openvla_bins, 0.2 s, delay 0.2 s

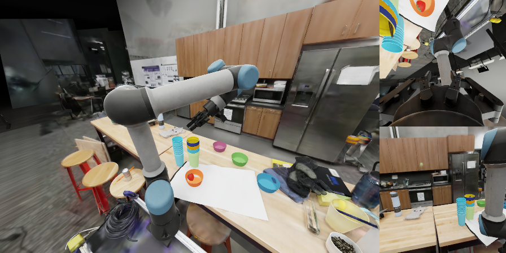R 4 1 596, -75 66 4, 17 26 -95, 55. Camera 678, -5 -90 -44

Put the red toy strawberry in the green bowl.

131 146 140 125 137 117 164
